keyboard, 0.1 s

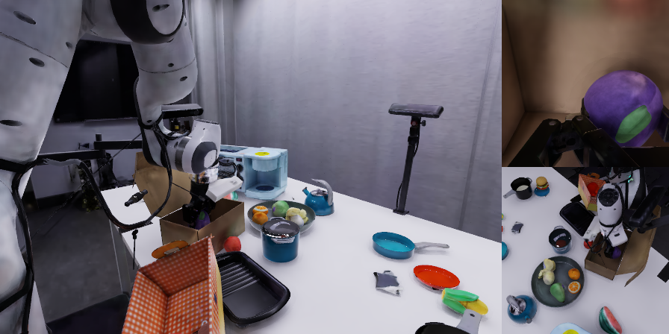R -180 401 807, -17 98 12, -51 2 -86, 61. Camera 458, -1 25 97, 100 3 0

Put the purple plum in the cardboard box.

> a1 f6 z23
